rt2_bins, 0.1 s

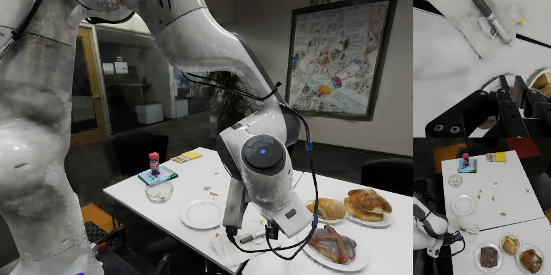R 398 -339 135, 57 7 -82, 80 20 57, 16. Camera -99 -463 534, 78 55 -29, 57 -82 -3

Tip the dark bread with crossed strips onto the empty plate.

0 127 120 125 129 125 123 208
